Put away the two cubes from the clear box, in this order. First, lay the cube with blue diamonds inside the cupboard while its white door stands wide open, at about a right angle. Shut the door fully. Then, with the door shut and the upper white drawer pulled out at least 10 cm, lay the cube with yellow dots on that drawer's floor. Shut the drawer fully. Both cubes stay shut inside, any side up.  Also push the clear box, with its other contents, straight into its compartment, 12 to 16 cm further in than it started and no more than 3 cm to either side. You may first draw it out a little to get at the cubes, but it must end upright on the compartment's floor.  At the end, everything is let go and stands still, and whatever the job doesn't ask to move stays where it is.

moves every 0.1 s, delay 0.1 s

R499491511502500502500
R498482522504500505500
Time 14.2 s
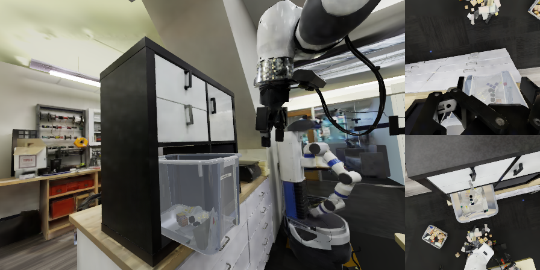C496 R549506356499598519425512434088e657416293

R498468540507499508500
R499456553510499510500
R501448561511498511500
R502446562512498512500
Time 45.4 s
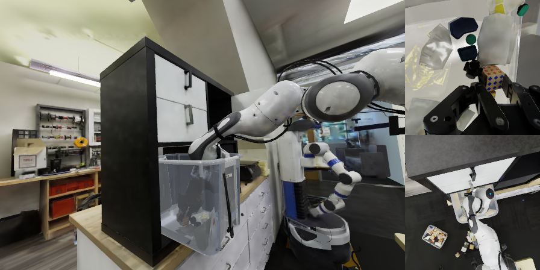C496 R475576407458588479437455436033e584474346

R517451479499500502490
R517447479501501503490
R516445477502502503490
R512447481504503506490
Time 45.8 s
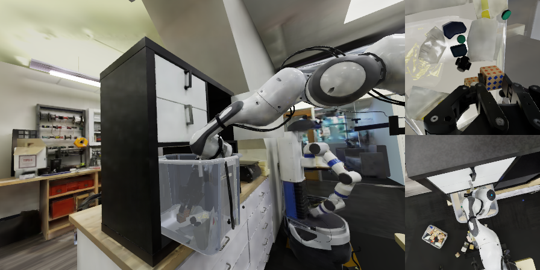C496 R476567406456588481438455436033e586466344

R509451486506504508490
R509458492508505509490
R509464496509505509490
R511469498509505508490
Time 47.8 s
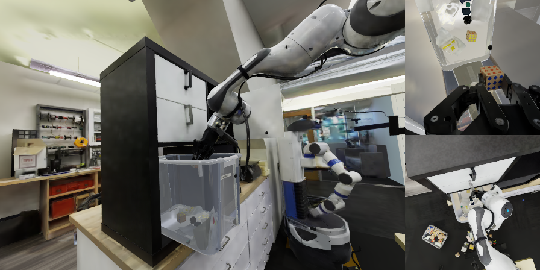C496 R491519417445583504442466426032e606435332

R550457517489503496490
R545460518490504496490
R540462520492505496490
R531469513493505497490
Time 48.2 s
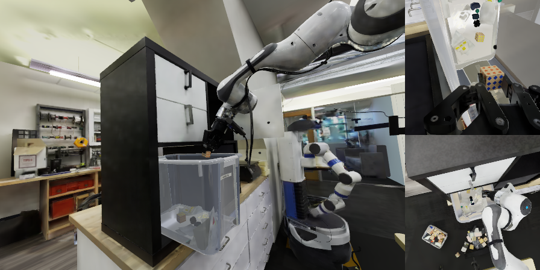C496 R504510426448585500439463430032e611432334

R529471514494506497490
R529471517494506497490
R527472516495506497490
R527471521495507496490
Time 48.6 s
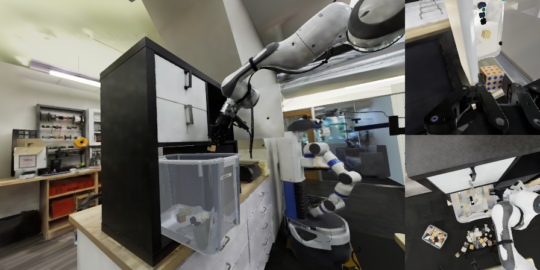C496 R510504433449586500436462433032e613432337

R527471525496508496490
R523474523496508496490
R521474528497509497490
R520474531497510497490
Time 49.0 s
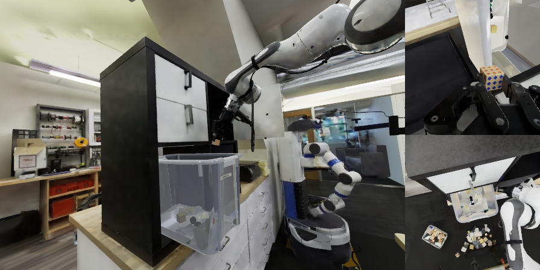C496 R517497442451587503431463438032e614433339

R517477527497509497490
R513477531498510497490
R509476535499511497490
R507479531499511497490
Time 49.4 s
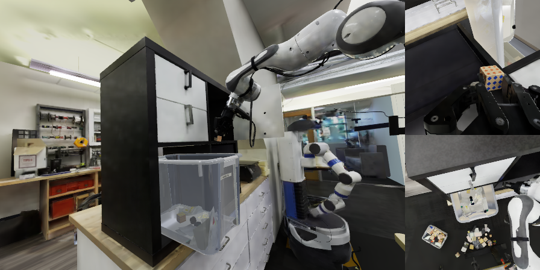C496 R520492452452587507426464443032e613436344

R501480534500512498490
R496482537502513498490
R495484532501512498490
R491487532502513499490
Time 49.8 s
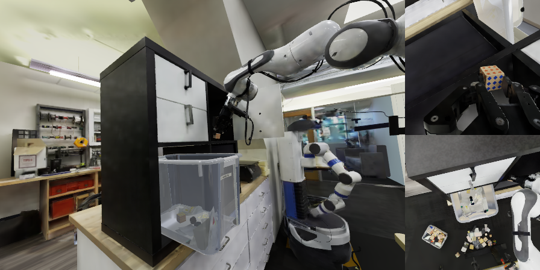C496 R520488463453587515420466450032e611441349

R489489530503513500490
R491489524502511500490
R490490521503511501490
R490490519503510501490
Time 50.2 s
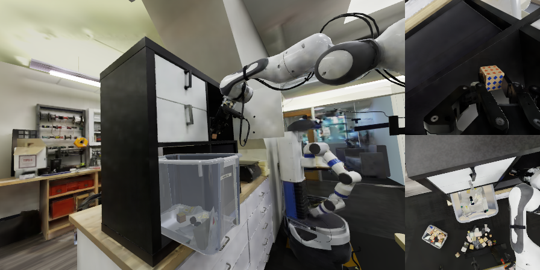C496 R516488471454586522416467456032e607449354

R492490517503509501490
R494493512502507501490
R497496508501505501490
R499497505501504501490
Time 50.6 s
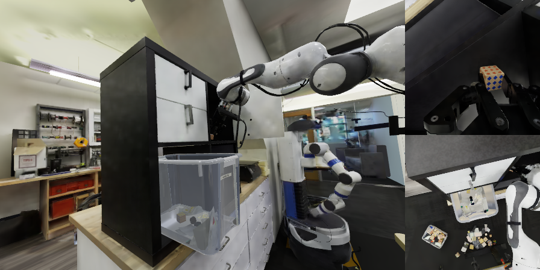C496 R512489475454585527415467460032e605454357

R499497503500504501490
R499496501500503501490
R498496499
R498495498
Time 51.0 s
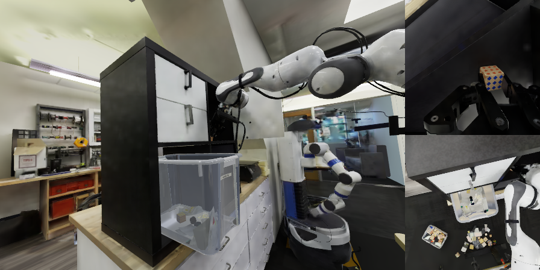C496 R511491477454584529414467460032e604456357

R499495497
R499495497
R500495496498502501515
R500495496498502501515
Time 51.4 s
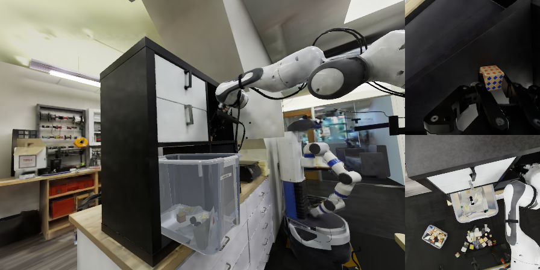C496 R510491477454584530414467460032e604457358

R501495496498502501515
R501494496498502501510
R501493496
R501493496
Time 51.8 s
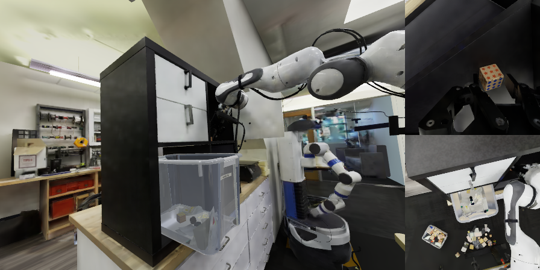C496 R510491477454584529414467461047e604457358

R502494496
R502495496
R502497496
R502499496
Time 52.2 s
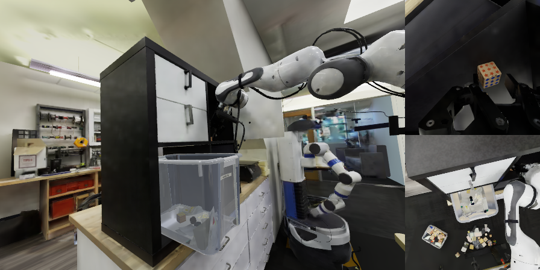C496 R510490477454583530414466462047e604456358

R502501497
R503502497
R503502498
R502502498
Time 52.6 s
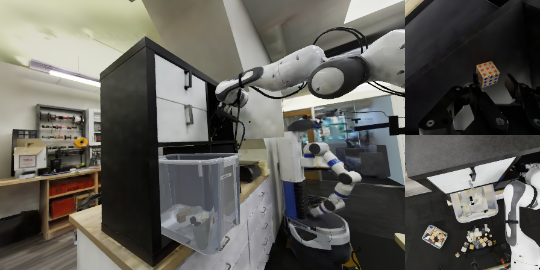C496 R510489477454584529414466462047e604456357

R502501499
hold
hold
hold
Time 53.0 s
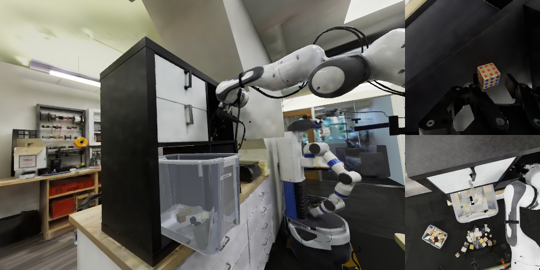C496 R510490476454584529414466462047e604456357

hold
hold
R509498489500499499500
R518496477500499498500
R521494473
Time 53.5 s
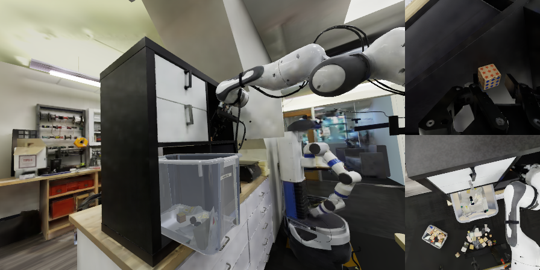C496 R511490475455584528414466462047e605454356

R529486475504496498500
R538481480508495498500
R539482486509495498500
R544481489512494498500
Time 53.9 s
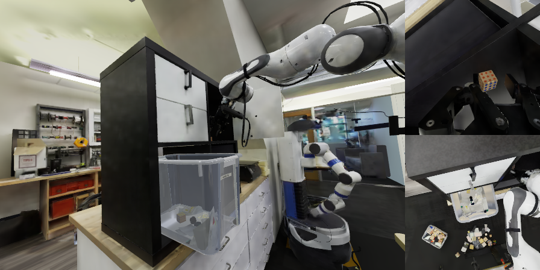C496 R519485468456585530414470458047e609441347

R546481491515493497500
R546481492516492497500
R554475492518491496500
R561468492521489496500
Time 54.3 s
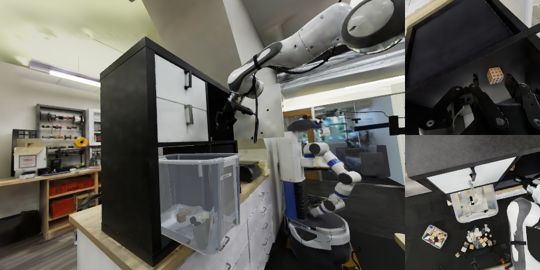C496 R528480466456582537417478449047e617431339

R562466493520490496500
R560467492517491497500
R555470493515493498500
R541477496512495499500
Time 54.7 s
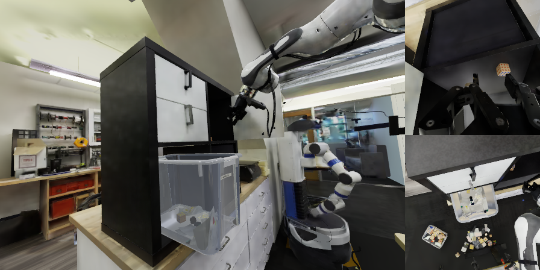C496 R546471464455576546422492438047e630422330

R540478499511496500460
R542477501510496501460
R547474503511497501460
R542475504509498501464
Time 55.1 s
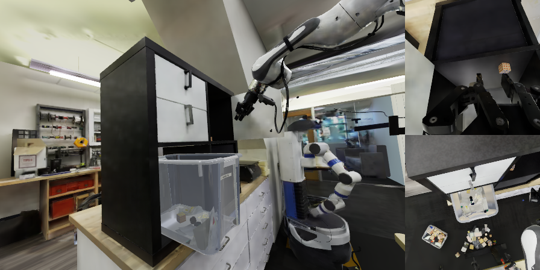C496 R556466461453573550426498433027e639418323

R543473503508498502473
R545472502508497503482
R548470502508497504491
R542473504507498504500
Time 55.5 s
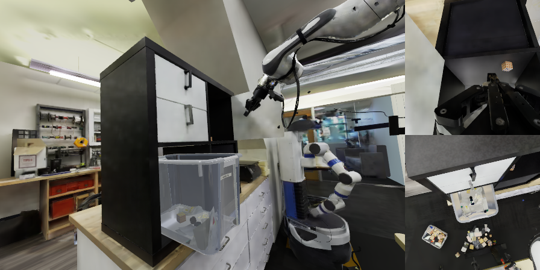C496 R567460459451570552428501430000e647417318

R543472503506499505500
R544472502505499505500
R547470502504498505500
R541473503503498505500
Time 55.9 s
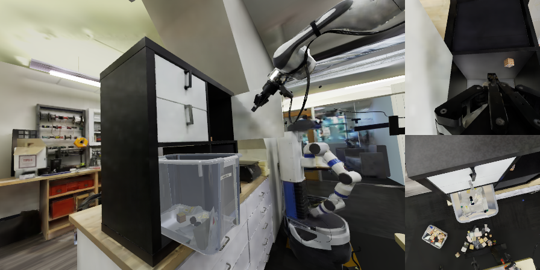C496 R576455457448567553430502429000e653416314

R543471503503498505500
R544470504504499505500
R547468504504499505500
R541472505504499505500
